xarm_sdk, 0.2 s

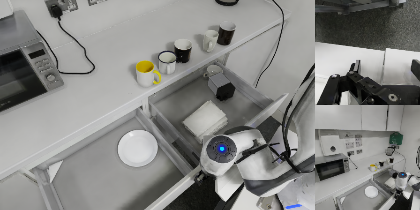R 303 151 -83, 1 -22 -98, 14 97 -21, 88. Camera 277 491 710, 39 -46 -80, -76 -65 0
arm.set_servo_cartesian([302.7, 150.7, -83.1, -167.8, 2.4, 172.1])
arm.set_gripper_position(850)

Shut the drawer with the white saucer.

arm.set_servo_cartesian([326.8, 145.9, -84.0, -168.2, 3.0, 174.0])
arm.set_gripper_position(846)
